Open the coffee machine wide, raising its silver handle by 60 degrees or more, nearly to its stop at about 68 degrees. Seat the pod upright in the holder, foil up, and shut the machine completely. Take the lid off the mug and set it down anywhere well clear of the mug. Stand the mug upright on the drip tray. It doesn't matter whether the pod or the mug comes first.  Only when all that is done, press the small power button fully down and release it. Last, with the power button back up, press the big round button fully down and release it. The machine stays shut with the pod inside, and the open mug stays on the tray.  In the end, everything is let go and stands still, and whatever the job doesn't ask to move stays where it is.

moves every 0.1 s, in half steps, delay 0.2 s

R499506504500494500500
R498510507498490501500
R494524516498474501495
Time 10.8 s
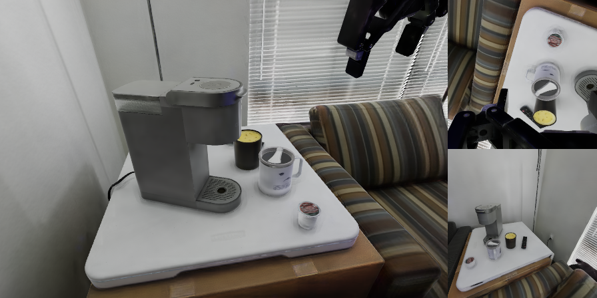C530 R553520334508595529410520461088e643414257

R489536528496462501495
R489548536494452502492
R488554541494446502500
R486556541494444502493
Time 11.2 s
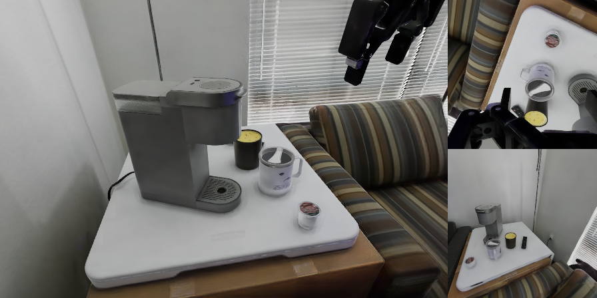C530 R552524336504596528417519448082e642414260

R486556541494444502500
R484556540494442502493
R484556540494442502500
R481556538495442504493
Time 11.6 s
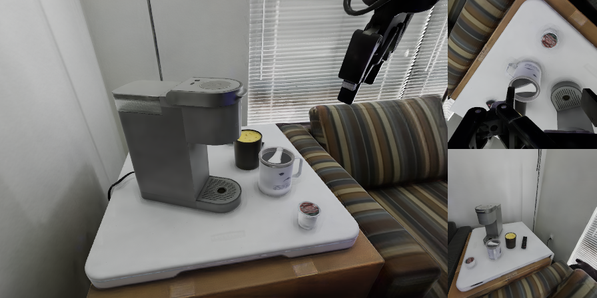C530 R551533342496597525434516426073e638414267

R481554536493444504500
R481554536493444504492
R481554536493444504500
R478552539493444504493
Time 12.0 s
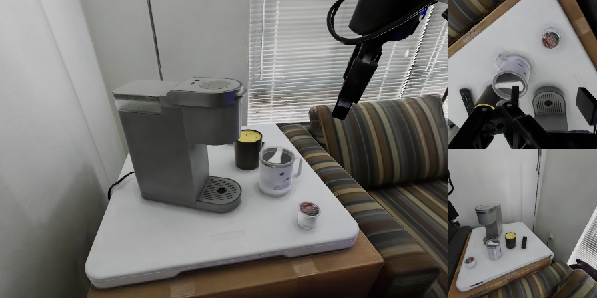C530 R549541347490598519458513410065e634414275

R474552542495444504500
R473552547495442504492
R472552547495442504500
R472554549495444504492
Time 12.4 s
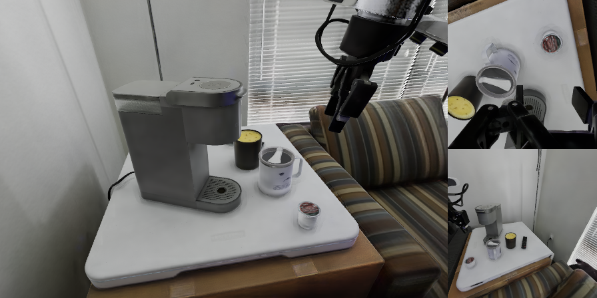C530 R548549350485598511485509402057e628416283

R473554553495444505500
R476554554495444505493
R477554554495444504500
R476554550495444504493
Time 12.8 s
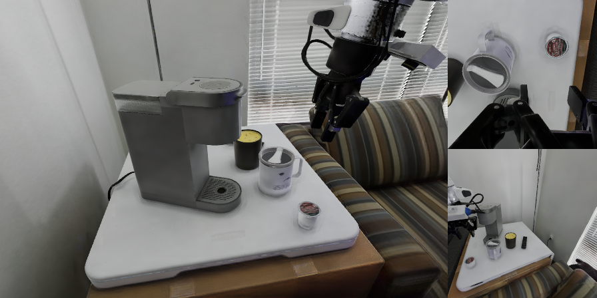C530 R546557356481598503513506401048e622419292

R473554545493444504495
R472552543491444505492
R472552543491444505500
R474548542491448505493
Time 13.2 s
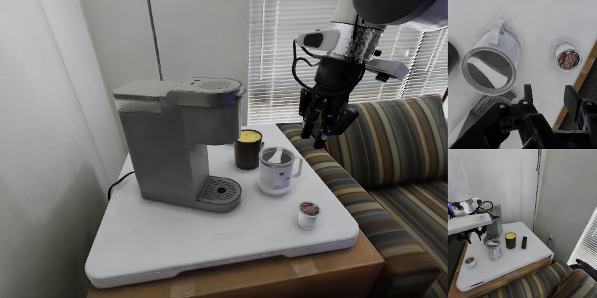C530 R545566362481598496540504409039e617425302

R475544538491454505500
R479536535492460502500
R482522526494470502500
R485516523496476501500
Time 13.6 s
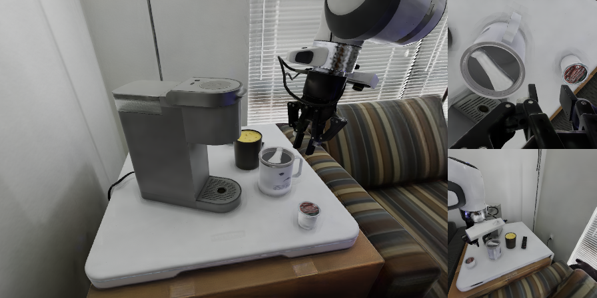C530 R543573366482598488561502420032e614430310

R489512520496478501500
R491512519496478501500
R491512521496478501500
R493510519496482501500
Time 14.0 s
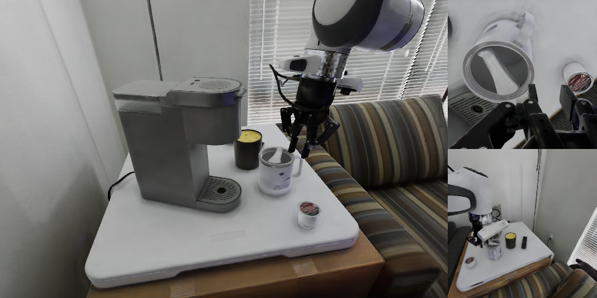C530 R542576368483597485569501427032e613434315

R493510519496482501500
R494510516496482501500
R494506514496486501500
R495502512499492502500
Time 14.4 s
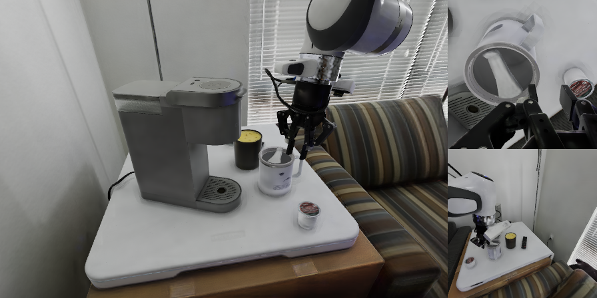C530 R541578369485597483574500433032e612436317

R497498511499494502500
R498496509
R498494509
R496494509
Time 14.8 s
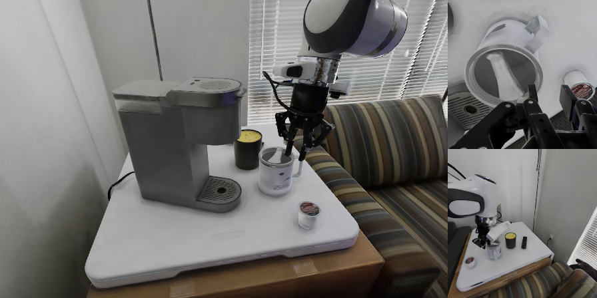C530 R541579370485597482576500434032e612437319

R498496507
R499498504
hold
hold
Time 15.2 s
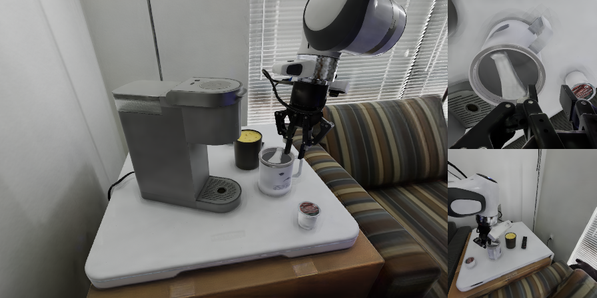C530 R540578371484597482576500436032e613437319

hold
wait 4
R502500499501498498500
R502500501505494496500
R503500503511488493500
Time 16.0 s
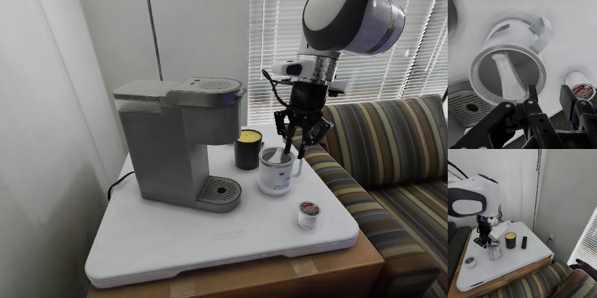C530 R540578371484597481577500436032e613438319

R502500506516482489500
R502502508523476485500
R501502510527474484500
R501500512527476484500
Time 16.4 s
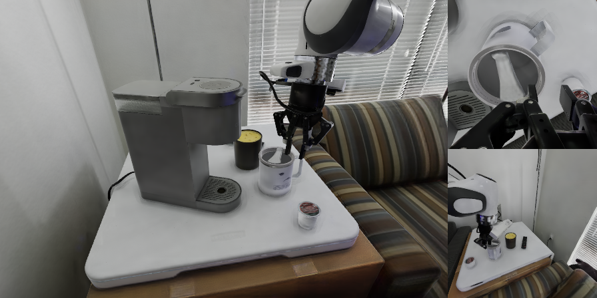C530 R541579371490598485583500444032e611438319

R499496513526480489500
R501494512521486492500
R501492512517492495500
R503490510512498499500
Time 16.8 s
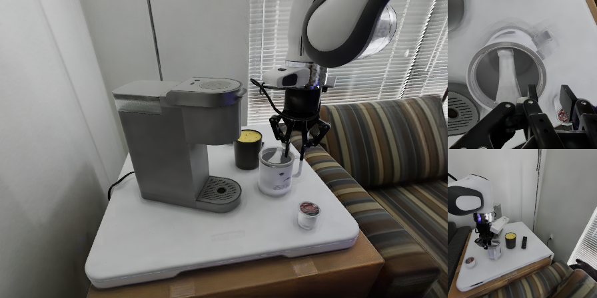C530 R541580372499600494590498457032e608438317

R502490508511502501500
R502490506509504502500
R501490504509504502500
R501490502507504502500
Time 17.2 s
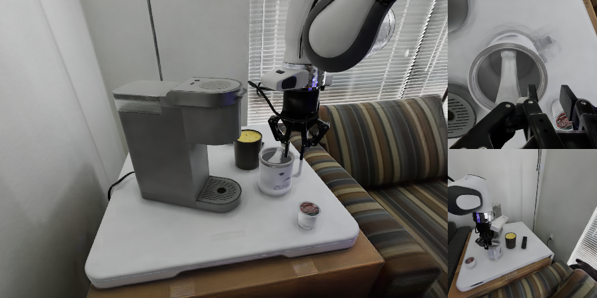C530 R542580373501600497591498459032e607438315

R501492498506502500500
R503494495
R503496497
R504498499
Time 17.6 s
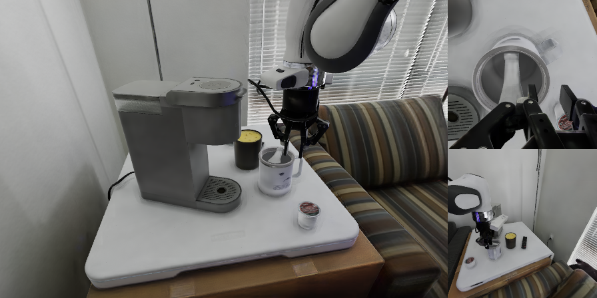C530 R541579374500600500591500458032e607437315

hold
hold
hold
hold
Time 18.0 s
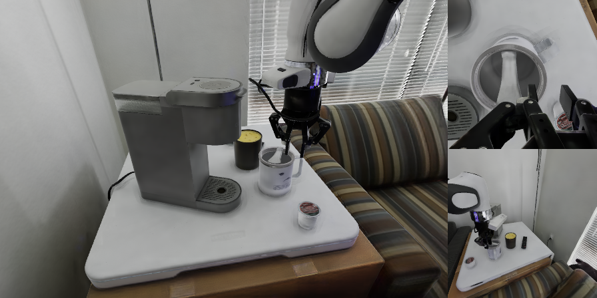C530 R542579373501600500591500458032e607437314

hold
R499504502
R501508504
R502516506
R502524508
R502530506
R500534506
R498532507
R496530507
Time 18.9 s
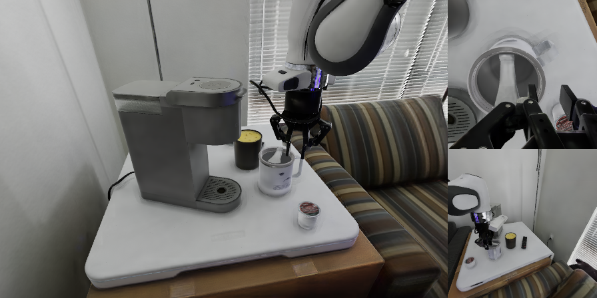C530 R543581373501600501591499458032e606437314

R496524507
R494518508
R494514508
R494512510
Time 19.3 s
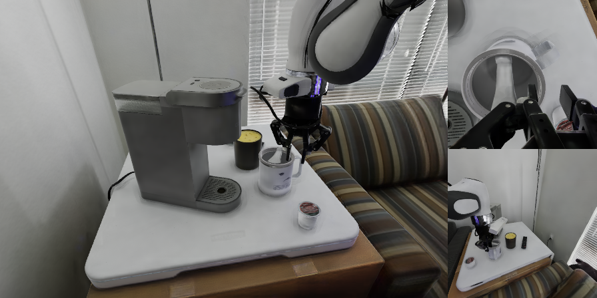C530 R543583373501600500591499458032e606439315

R494510510
R494510510
R494510508499502502467
R493508506499502502467
R495504504498502501471
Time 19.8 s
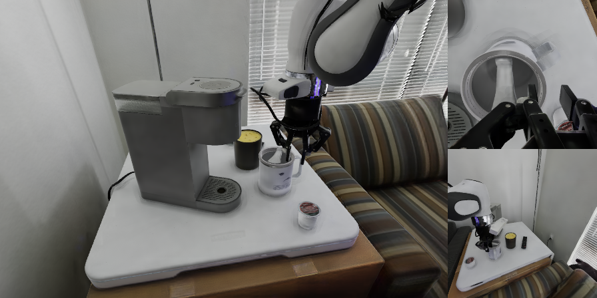C530 R543584374501600500591500458029e605439316

R496502499498500501481
R499502496498500501489
R500504494498500501489
R500502494498500501489
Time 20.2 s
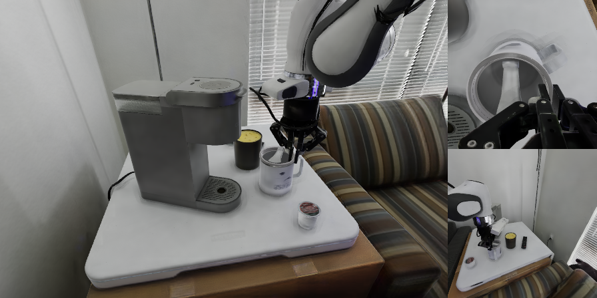C530 R542584375500600501591500458010e605440317

R501502496
R501502496
R501502496
R501502496
